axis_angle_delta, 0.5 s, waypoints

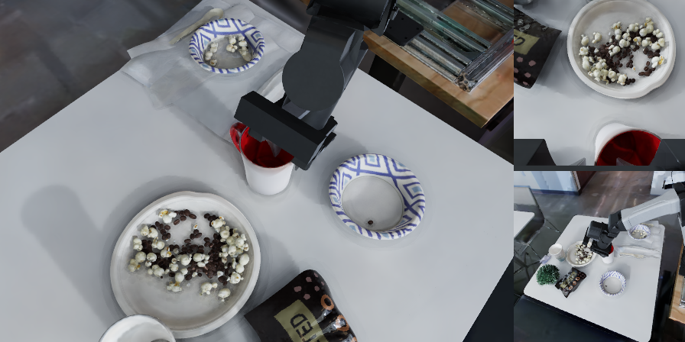R 430 161 110, 49 4 -87, 22 -97 8, 34. Camera 648 329 578, -31 -34 -88, -74 67 0

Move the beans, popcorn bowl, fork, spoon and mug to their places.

position: -6.0 5.3 3.0; rotation: 0.11 0.17 0.98 11.4; gripper: 3.4
